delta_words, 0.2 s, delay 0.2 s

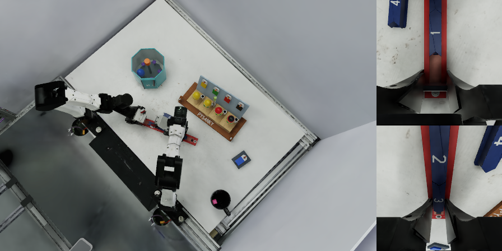R -41 1457 278, -16 98 6, 37 1 93, 19. L -238 1467 356, 71 64 -29, -37 -1 -93, 40. Camera 1487, 0 98 22, 100 0 0

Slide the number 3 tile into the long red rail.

R right 1 up 1 tipaway 0 open 15 L right 0 tipaway 0 close 40
